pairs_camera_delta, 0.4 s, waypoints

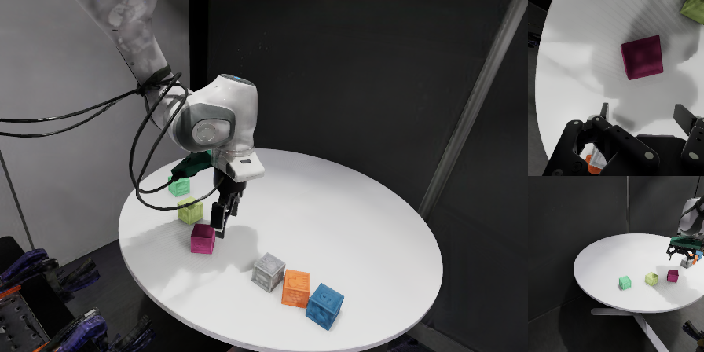R -91 122 680, -13 88 46, 24 -43 87, 88. Camera 517, 11 -88 -45

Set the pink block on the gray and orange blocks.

position x=-60 y=-8 z=+17 rotation rx=+0.8 ry=-12.0 rz=-7.5 grip=+1
